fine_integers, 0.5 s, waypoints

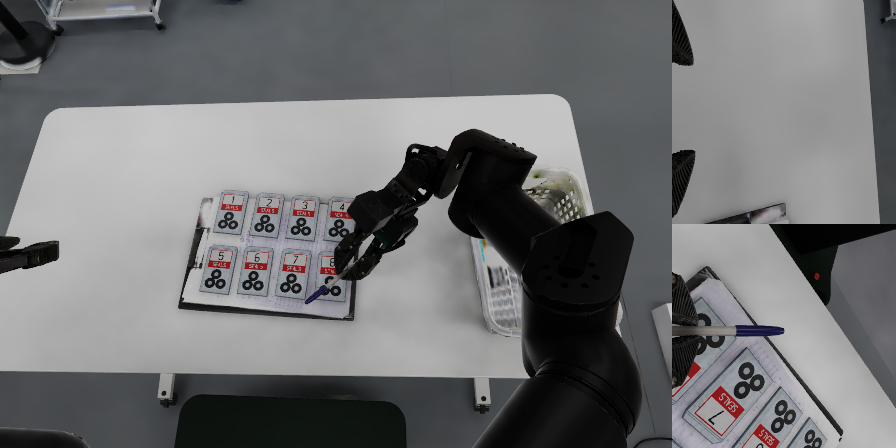R 395 -164 66, -40 54 -74, 74 67 9, 8. L 401 325 184, 57 -5 -82, -8 -100 0, 64. Camera 133 -214 858, 41 8 -91, 3 -100 -7
39505,-16435,6557,-9634,-22731,-4787,791,40069,32514,18409,29728,-1251,9264,6415

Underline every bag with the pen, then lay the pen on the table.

37520,-23767,5749,-7825,-24599,-2734,0,40069,32514,18409,29730,-1242,9255,6348
